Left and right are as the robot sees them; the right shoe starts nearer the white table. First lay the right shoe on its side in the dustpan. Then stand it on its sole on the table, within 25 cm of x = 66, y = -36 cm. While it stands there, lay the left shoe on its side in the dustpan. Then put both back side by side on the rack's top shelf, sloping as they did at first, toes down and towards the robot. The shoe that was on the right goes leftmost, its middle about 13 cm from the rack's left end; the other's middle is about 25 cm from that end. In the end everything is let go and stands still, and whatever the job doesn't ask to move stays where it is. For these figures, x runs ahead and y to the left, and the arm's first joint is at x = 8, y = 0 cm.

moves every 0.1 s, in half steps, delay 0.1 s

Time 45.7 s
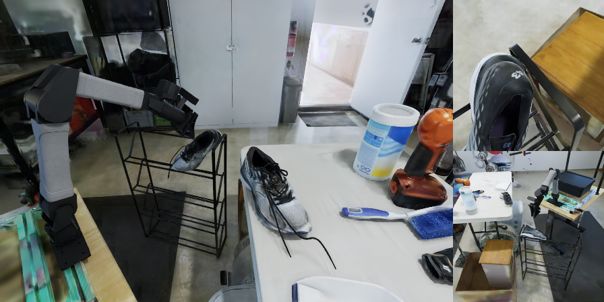C533 R460612451552564557562518423034

R507556527500514508500
R512542524499510504500
R514528525501508502500
R515514529502506499500
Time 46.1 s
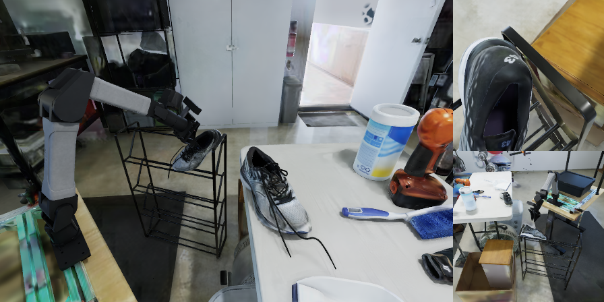C533 R460621453551567554558519421034

R515506529504506499500
R515508527502506499500
R513510527502506499500
R513514527502506501500
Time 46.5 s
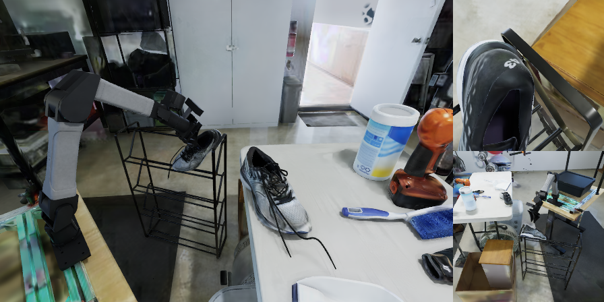C533 R462622455551566554558520421034

R511510522
R509506519
R506502516
R506502514
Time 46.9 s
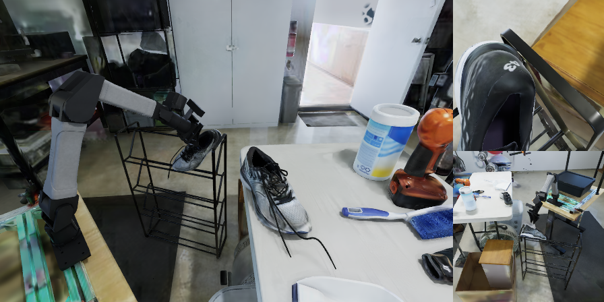C533 R462623456551567554557520421034

R506504514
R504504514
R503504511
R500502506
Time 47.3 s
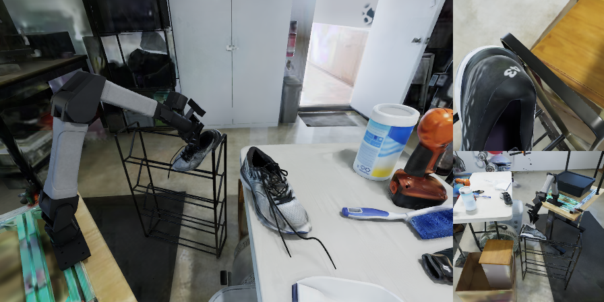C533 R463623457552566554556521420034

R499500504
hold
hold
hold
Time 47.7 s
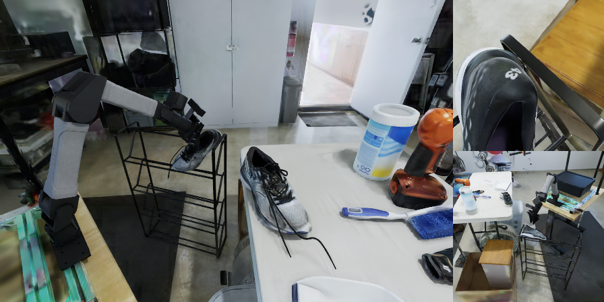C533 R463623458553566553555521419034

R514522516506500500500
R529544531512500501500
R529554531512500503500
R527560528509500505500
R536552535512500503500
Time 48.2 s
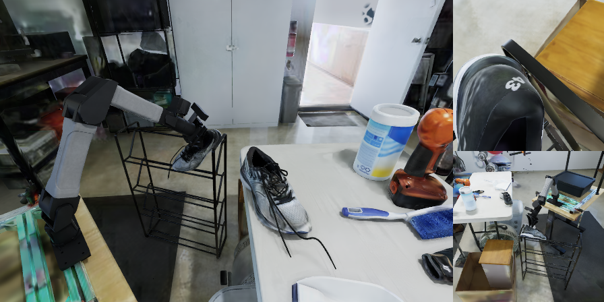C533 R467631464554563556555524420034

R543538539510500503500
R542536535505500504500
R529520521
R515518506
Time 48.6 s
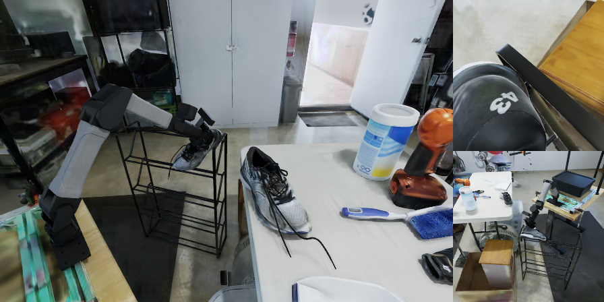C533 R473636471555560558555527421034

R504516495
R501508498
R500502500503498503466
R500502500503498503466
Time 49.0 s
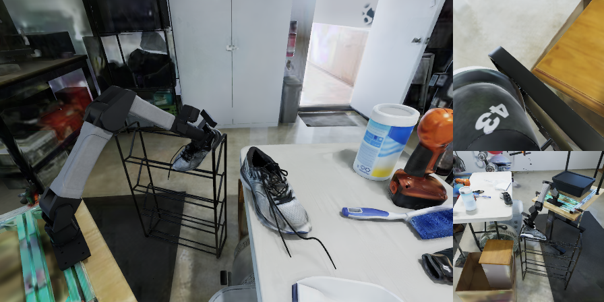C533 R474638470555561557554527420020

R499502502501496502480
R498502501502498501490
R498500501502498501490
R498500501502498501490
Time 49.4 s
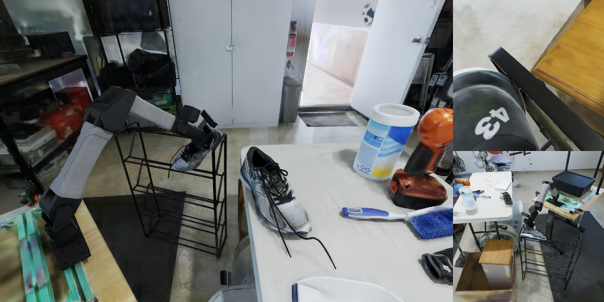C533 R474638470554561557554527420010

R480478490
R463454477
R449430461
R441406452498498499491
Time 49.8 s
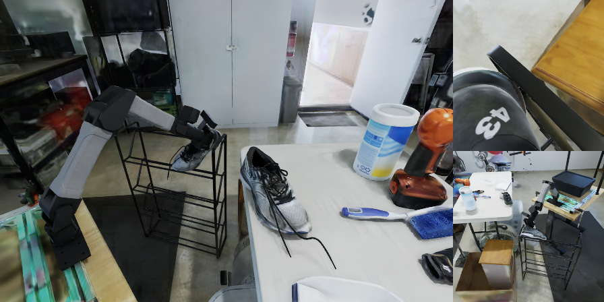C533 R472637467554562557553528420010

R443378451495496496491
R454352456494496492491
R479358478504498487491
R494340471501500482491
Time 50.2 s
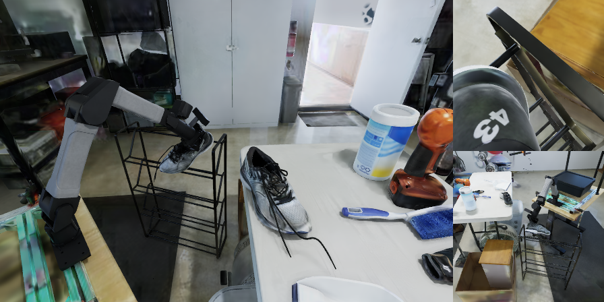C533 R462628459549570552554523419010

R492336454492500485491
R496360463494500484491
R510326474498498477491
R515344485505500476491
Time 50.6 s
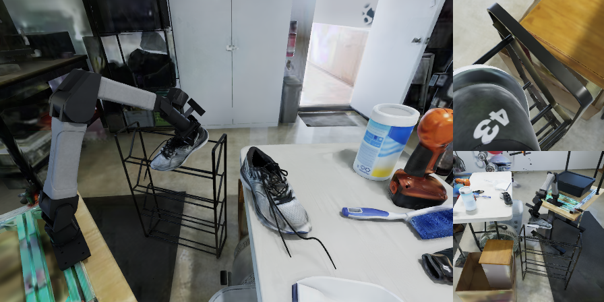C533 R459619451546577544555514418010

R509326469498498477491
R510352478502500478491
R506344456496498478491
R507332440490498476491
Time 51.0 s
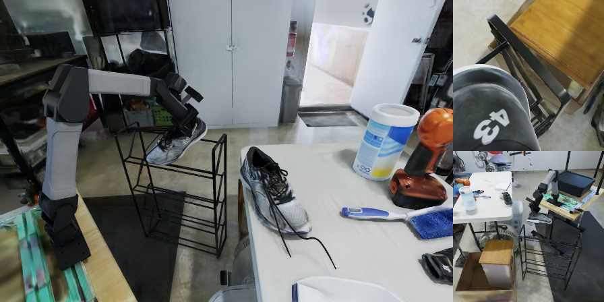C533 R459606446546580539556507418010

R506352448494498477491
R517348440495496474491
R519352418488496476491
R515378423489498478491
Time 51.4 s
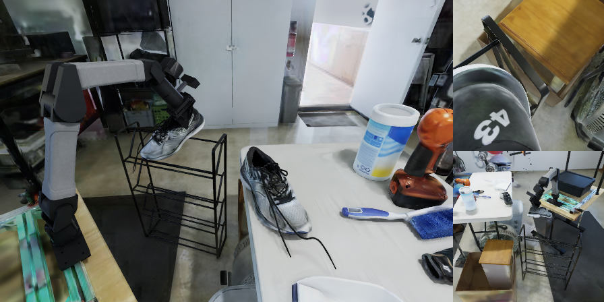C533 R457594437545584530560497420010

R526386424492498475491
R523396417490498476491
R519400402483496479491
R525402395481496478491
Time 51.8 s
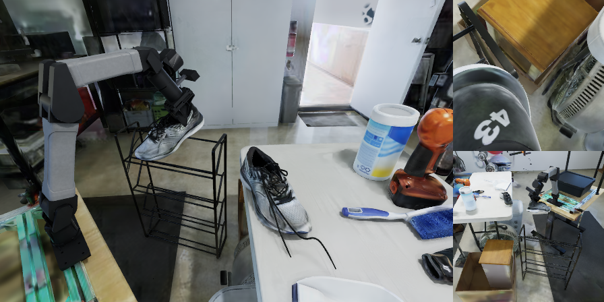C533 R459588427546586522561488421010

R528406394482496476491
R527410389482494476491
R519420410486494477491
R516426407483494479491
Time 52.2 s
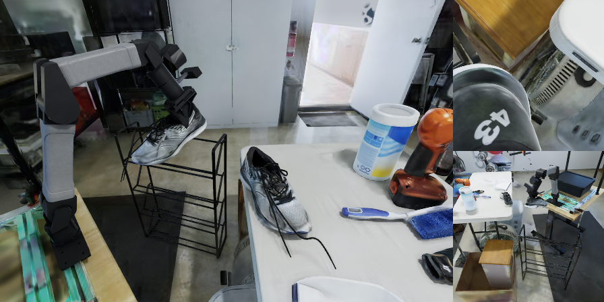C533 R464582414548586515562479424010

R512434399478494481491
R512440385473494484491
R510444399478496483491
R508448396475496485491
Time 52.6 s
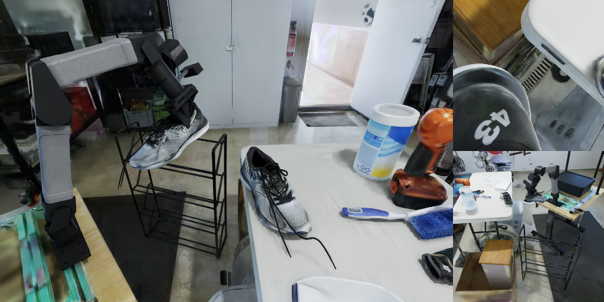C533 R468578403551586509562471427010

R506454391470494487491
R508456377466494488491
R505456393470496487491
R503454393470494487491
